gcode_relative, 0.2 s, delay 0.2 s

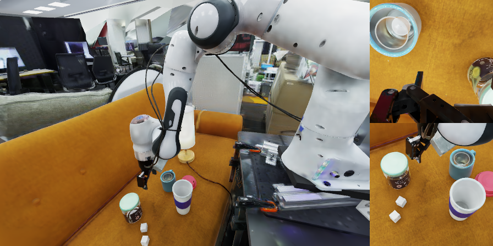R 588 -6 145, 3 2 -100, 3 100 2, 89. Camera 279 424 732, 24 -85 -48, -97 -25 -4

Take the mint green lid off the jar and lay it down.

G91 G1 X16.2 Y16.3 Z1.7 A0.0 B-0.2 C1.1 S89.0
